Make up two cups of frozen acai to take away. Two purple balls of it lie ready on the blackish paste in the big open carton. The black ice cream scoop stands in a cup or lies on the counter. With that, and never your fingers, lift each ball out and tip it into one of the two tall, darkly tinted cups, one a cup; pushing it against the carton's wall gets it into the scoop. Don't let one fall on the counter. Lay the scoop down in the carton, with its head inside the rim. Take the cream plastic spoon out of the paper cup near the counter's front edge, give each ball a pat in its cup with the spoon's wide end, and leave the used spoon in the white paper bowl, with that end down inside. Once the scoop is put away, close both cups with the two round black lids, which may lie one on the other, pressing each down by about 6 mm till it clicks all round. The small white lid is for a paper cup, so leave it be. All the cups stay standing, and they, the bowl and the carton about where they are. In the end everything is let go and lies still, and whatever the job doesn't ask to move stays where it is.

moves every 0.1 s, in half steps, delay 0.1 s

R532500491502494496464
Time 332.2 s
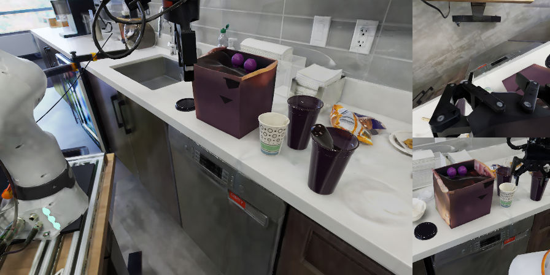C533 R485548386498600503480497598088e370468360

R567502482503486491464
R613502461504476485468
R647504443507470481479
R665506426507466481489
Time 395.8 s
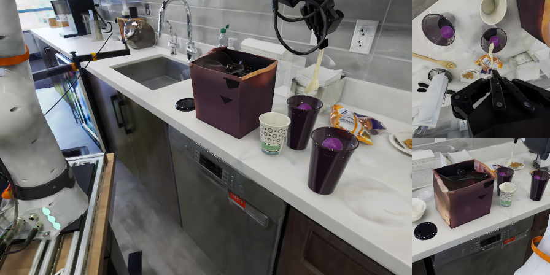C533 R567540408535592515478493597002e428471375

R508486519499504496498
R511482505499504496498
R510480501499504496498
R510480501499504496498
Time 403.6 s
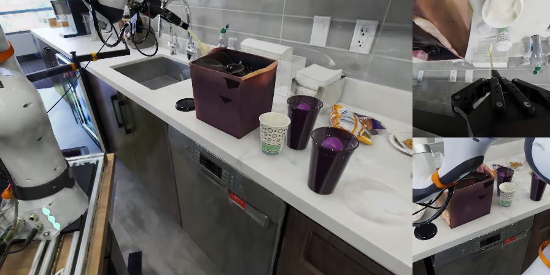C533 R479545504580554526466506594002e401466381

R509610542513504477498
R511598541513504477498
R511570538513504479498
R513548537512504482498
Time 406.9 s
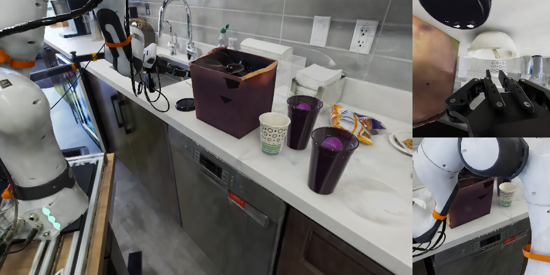C533 R480591514588539527468506595025e423483409

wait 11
R481482493
R462466487498498501500
R454460478492494510500
R451458466486490519500
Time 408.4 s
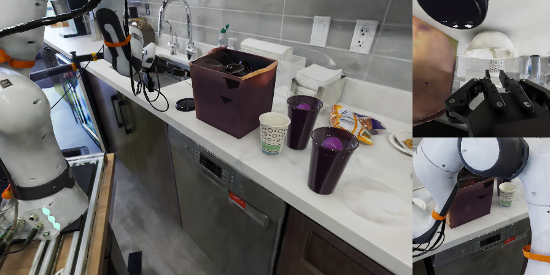C533 R477590514587540529467505594027e422481407

R449462452474482534500
R452466443467476544500
R458470437463472549500
R461472437463470549500
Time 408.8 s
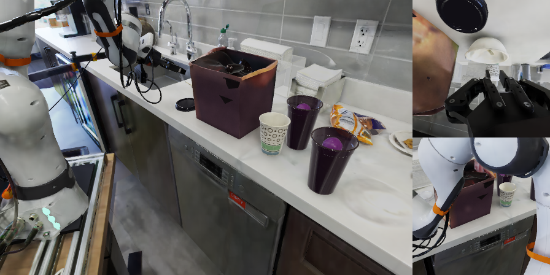C533 R471587511575559529457511590027e418475400

R463482445466470547500
R467492455468470543500
R472500461470472542500
R476506468472472540500
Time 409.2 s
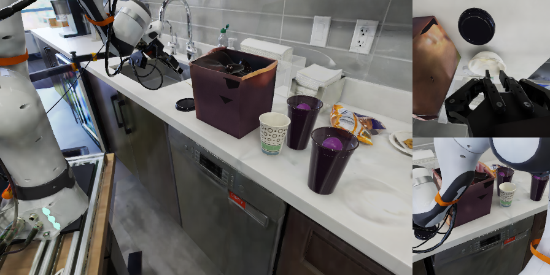C533 R468585505558578526445514582027e416471393

R481510474474472541500
R486512478476472540500
R491514482476470543500
R494518484472468548500
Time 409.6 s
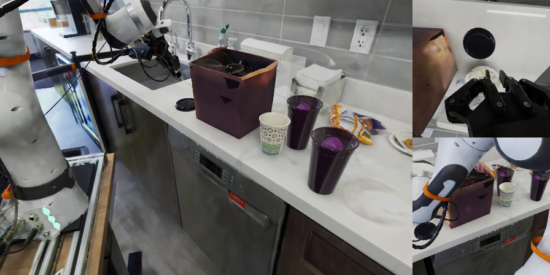C533 R465588500534592517431513571027e418471391

R498520489472470548500
R499520498473470549500
R497518507478474543500
R497514509482478538500
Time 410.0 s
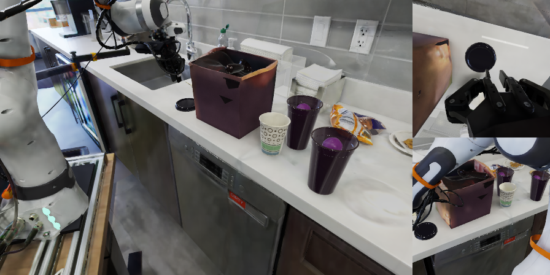C533 R465592495512599504420508559027e424474392

R496506515492486527500
R497496517498492518500
R496490515501496512500
R495486511503498508500
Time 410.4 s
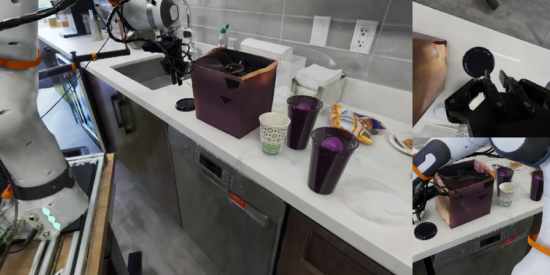C533 R465595496503600499416503555027e429477395

R496484508503498508500
R497484507502498506500
R501486504
R502492503
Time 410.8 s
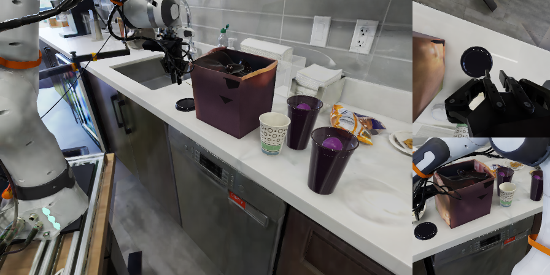C533 R465593497501600500416501554027e430478395

hold
hold
hold
hold
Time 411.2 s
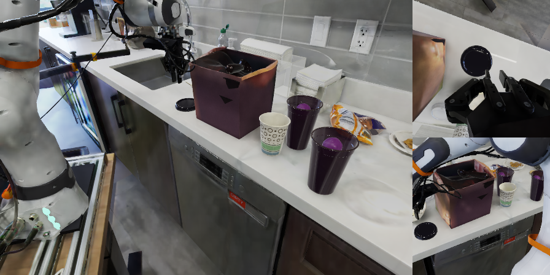C533 R465593497500600500416500554027e430478394

hold
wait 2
R498528501
R496558505
R498556504
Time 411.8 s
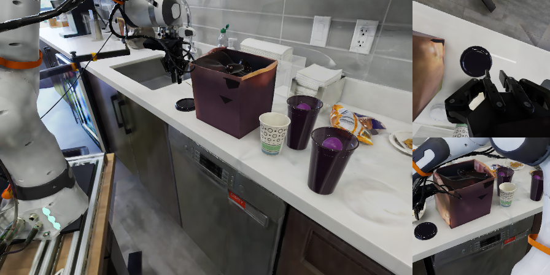C533 R465594497500600499416500554027e431478395

R502568506
R506568508504502495500
R506564508504502492500
R504558507504502492500
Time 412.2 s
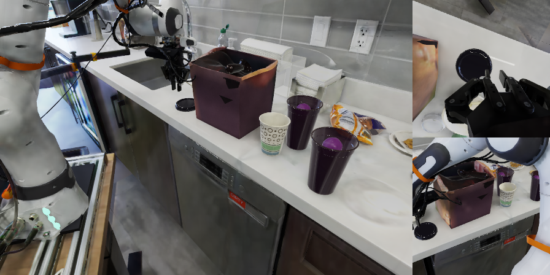C533 R464603497497600499415498553027e435482397

R505550504503504491500
R505538504503504491500
R504532502503502491500
R504528502503502491500
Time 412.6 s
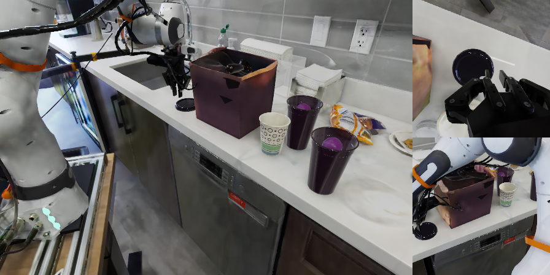C533 R464609497497600499415498553027e438484399

R504526502502502492500
R504528502502502492500
R504528502503502491500
R505528504504504492500
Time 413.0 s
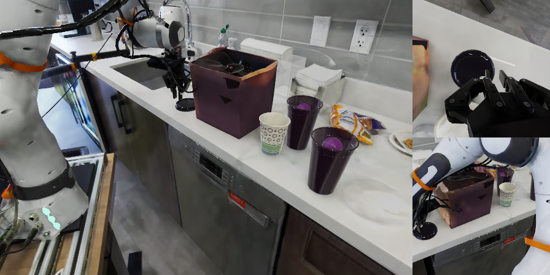C533 R464612497497600499415498553027e439486400

R505522504504504492500
R504518502503502491500
R504512502503502491500
R504508502503502491500
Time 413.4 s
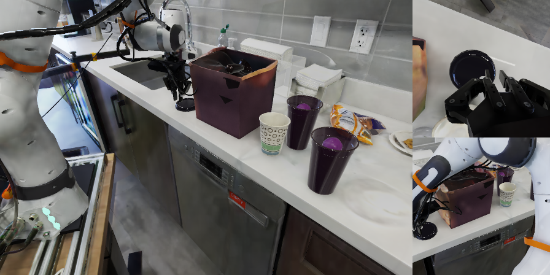C533 R464614497497600499415498553027e439487401

R504508502503502491500
R506508501502502492500
R502506499503502493500
R501504497
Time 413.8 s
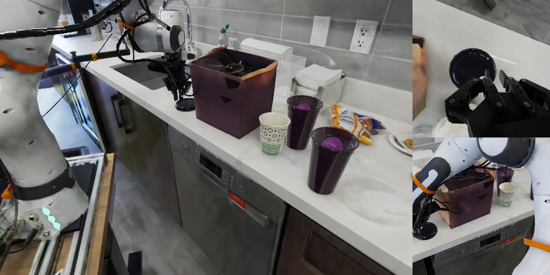C533 R464615498499600500416499554027e439487401

R499500496
R500500493
R499500491
R499500491
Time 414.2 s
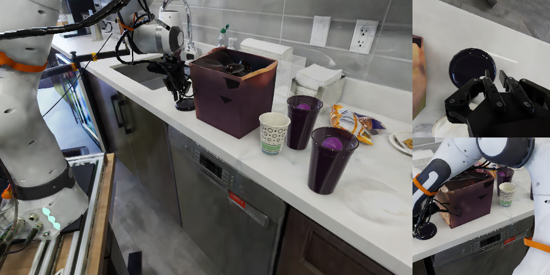C533 R465615499500600501416500554027e439486401

R500500493
R499500496
hold
hold
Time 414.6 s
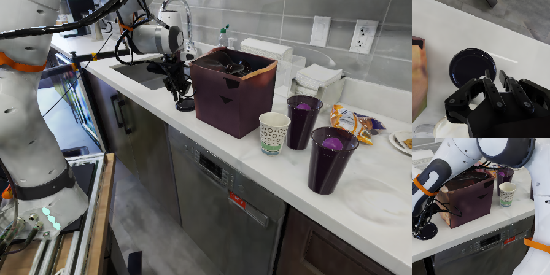C533 R465615498501600501416500554027e438486401

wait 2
R500502500
R500504500
R500504500
R500504500
R500504500
R500504500
R500504500
R500504500
R500504500
R500504500
R500504500
R500504500
R500504500
R500504500
R500504500
R500502500
R500500500
R500500500498500501473
R500500500498500501473
R498500501498500501477
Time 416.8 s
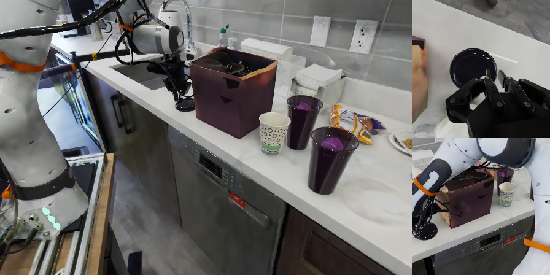C533 R465615497501600501416501554013e438486401

R494502502498500501487
R494502502498500501491
R494502502498500501491
R494502502498500501491
R494502502
R494502502
R494502502
R494502502
R494472502
R494444502
R492410503498498501491
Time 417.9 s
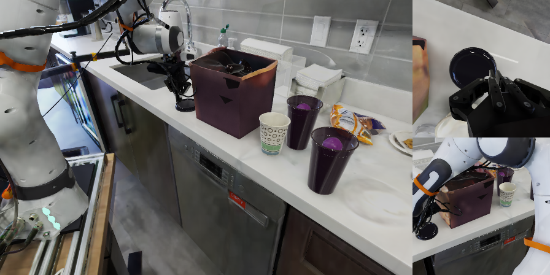C533 R465615497501600500416501554009e438485401

R494376506
R493336512503490501491
R491312511503484501491
R488298511503478501491
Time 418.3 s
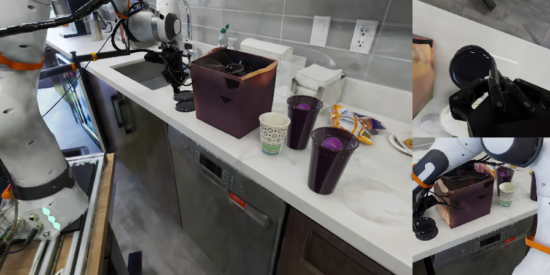C533 R463602499500600499416501554009e433481398

R486294507502476499491
R490294499502476499491
R494296492503476501491
R507302478501474502491
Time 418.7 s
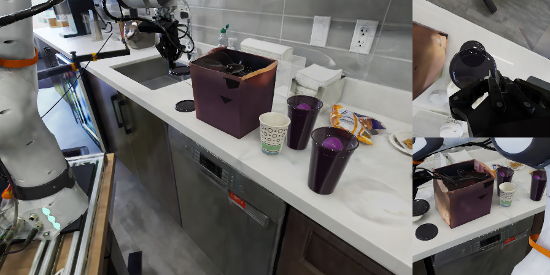C533 R462572500501600499411502545009e423474392

R518306466502474503491
R538320448502474503491
R553332431505472504491
R571358412504472502491
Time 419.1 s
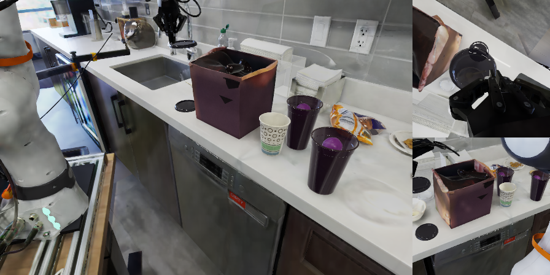C533 R466550495502600499407502536009e416470388

R583378397504472502491
R590406387504474502491
R594426385504474502491
R596444381504472502491
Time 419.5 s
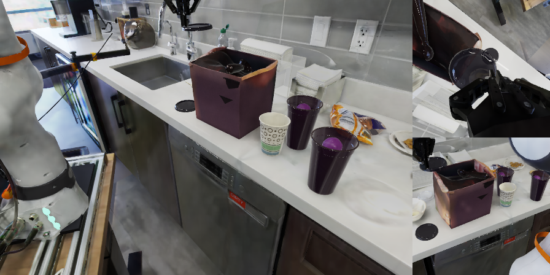C533 R482536479501600499403502526009e412467383

R597456382504472502491
R597468382505472504491
R595476384505472504491
R597484385507472503491
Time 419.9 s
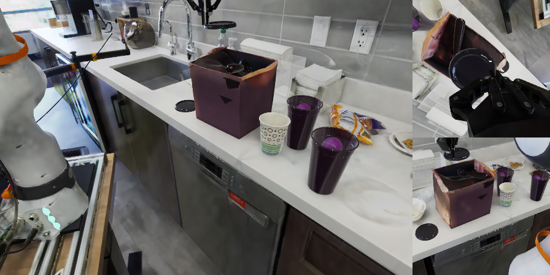C533 R500533459501600498401501516009e412467379

R598490387506472501491
R598500391506472501491
R600510395506472501491
R605522398507472500491
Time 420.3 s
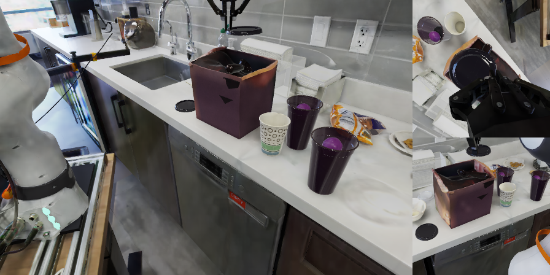C533 R517535437499600498400499504009e417467376

R615528402508472497491
R615546409507472496491
R613562413506472494491
R604580421506472494491
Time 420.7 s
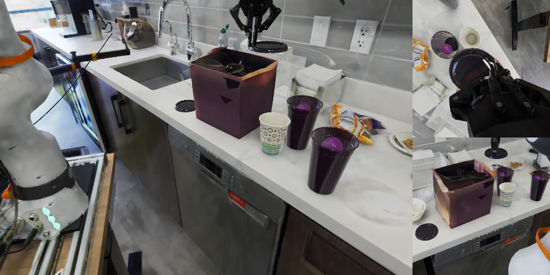C533 R532545419497600499400497494009e424469373

R598592427506472494491
R579594442504474495491
R565592454503478493491
R544576476503484493491
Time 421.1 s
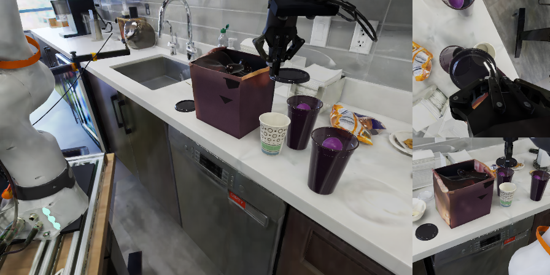C533 R543560409497600499401497485009e433473371

R529560490504488492491
R519526499504490492491
R513500501503492491491
R513482501503492491491
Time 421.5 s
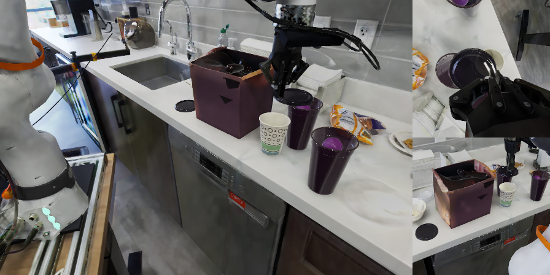C533 R546572407496600500402496482009e438476371

R513476501503492491491
R510476501502494492491
R510476501502494492491
R506478498503494493491
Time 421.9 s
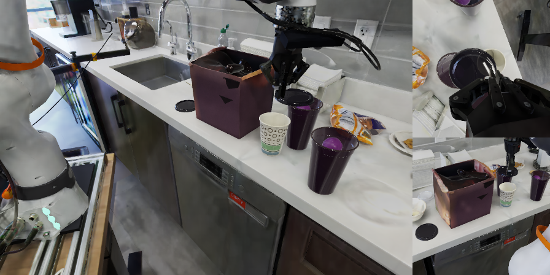C533 R547572407497600500402497481009e438476371

R502482499502496496491
R497490499
R496498501
R495504503
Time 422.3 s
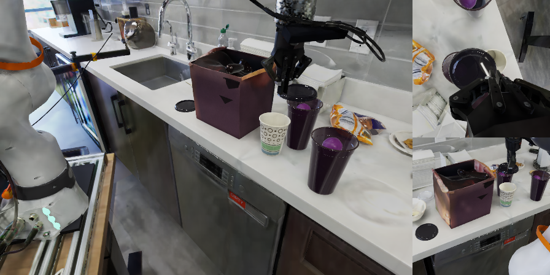C533 R548569406500600501402500479009e437475370

R498504504
R499504503
hold
hold
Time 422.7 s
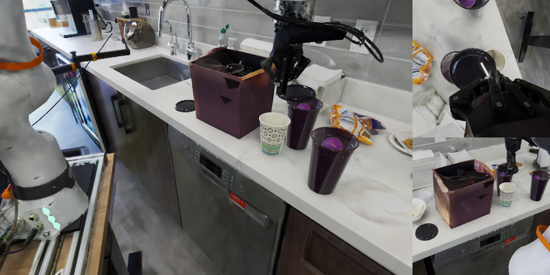C533 R547569407500600500402500478009e437475370

hold
R518506509
R537514519
R551520526
R565524533
R560532529
R552536523
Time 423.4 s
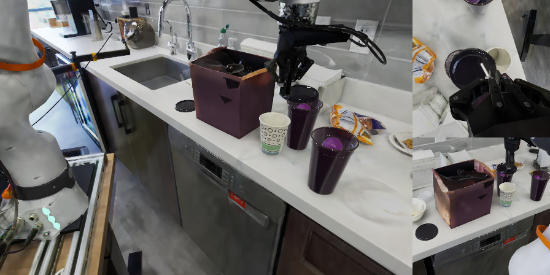C533 R552572409500600502403501478009e441478370

R538528513
R528518510
R523508506494504499491
R521502506494504499491
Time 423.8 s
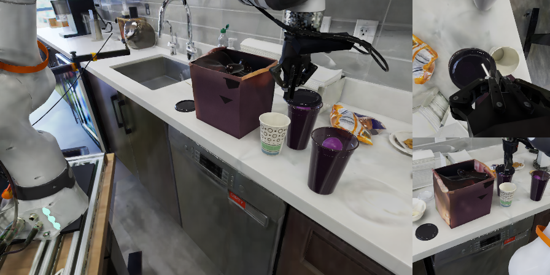C533 R554575410499600503403500477009e445480371

R519502507494504499491
R518502505494504499491
R515504504
R510506501
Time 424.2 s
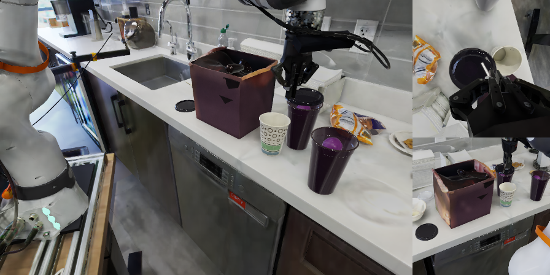C533 R556575412501600501402501478009e446481371

R503504498
R498500497
R495496496
R493496497
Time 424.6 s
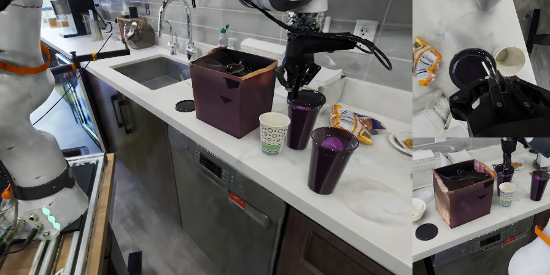C533 R557576412500600501402500479009e447482372

R494496499
R494498499
R496498498
R496498498
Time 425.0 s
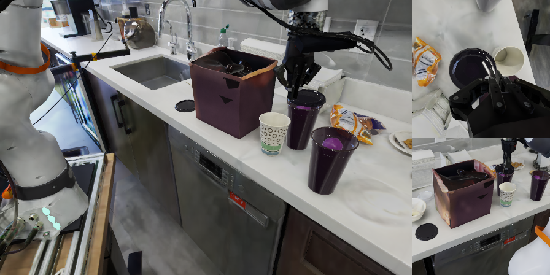C533 R557576411500600500402500479009e447482372

R496498498
R496498498
R496504498
R496508498
R496514498
R496518498
R497522499
R497526499
R500522500
R501520502
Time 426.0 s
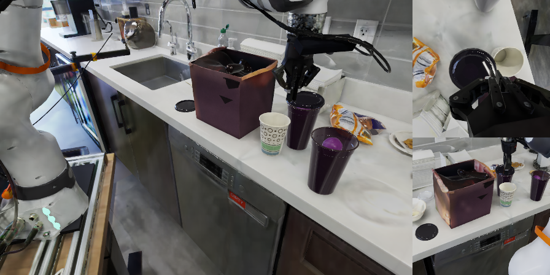C533 R556577411499600500402499479009e447482372

R504516502
R504514502
R504512502
R504512502
R504512502
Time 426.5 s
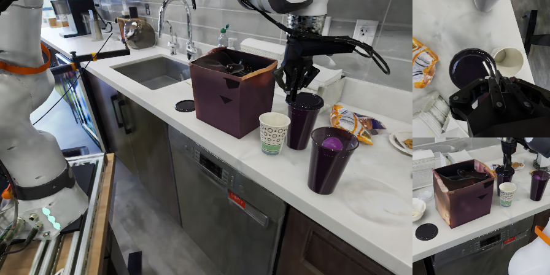C533 R556578411499600500402499479009e447483372

R504510502
R501508502
R500506500
hold
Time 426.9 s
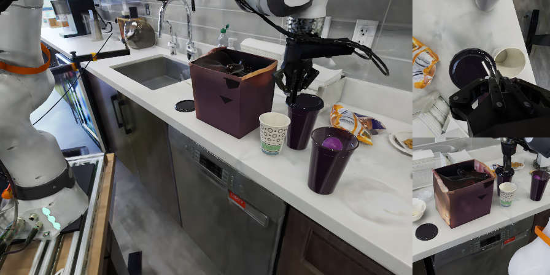C533 R556579411499600500402500479009e447483372

hold
hold
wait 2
R501498502502500499516
R500498500502500499516
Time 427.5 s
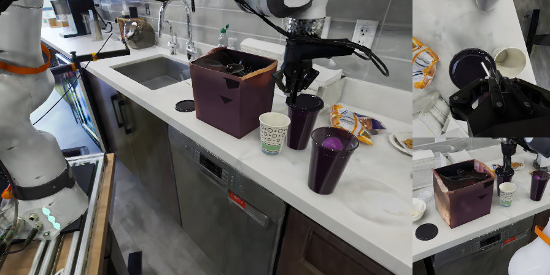C533 R556579411500600500402500479009e448483372

R500498500500500500515
R497498499501500502506
hold
hold
